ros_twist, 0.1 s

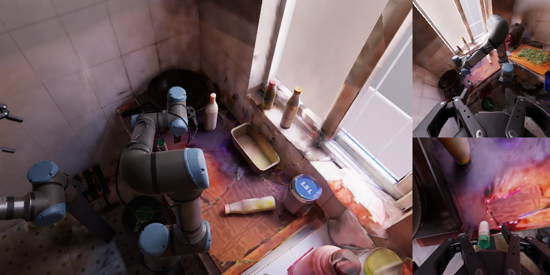R 473 -60 133, -4 11 -99, -66 -75 -6, 72. L -9 91 634, 50 -54 -68, -85 -47 -25, 88. Camera -153 -593 1291, 49 28 -82, 49 -87 0

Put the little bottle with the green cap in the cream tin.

right_twist: {linear: {x: -0.105, y: 0.127, z: 0.013}, angular: {x: -0.25, y: -0.12, z: 0.65}}
right_gripper: {position: 0.072}
left_twist: {linear: {x: 0.000, y: 0.000, z: 0.000}, angular: {x: 0.00, y: 0.00, z: 0.00}}
left_gripper: {position: 0.088}
